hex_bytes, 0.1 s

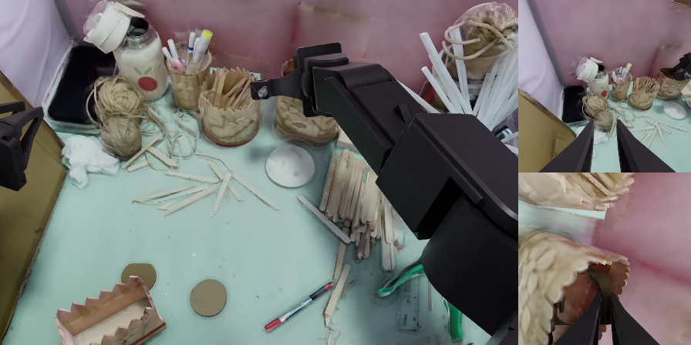R 82 703 580, -12 71 70, -13 -71 69, 10. L -276 540 386, 32 35 88, 94 0 -34, 22. Camera 812, 0 87 49, 100 0 0

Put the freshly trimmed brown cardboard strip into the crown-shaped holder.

8008008008007ED802FFF800800800800800800C26
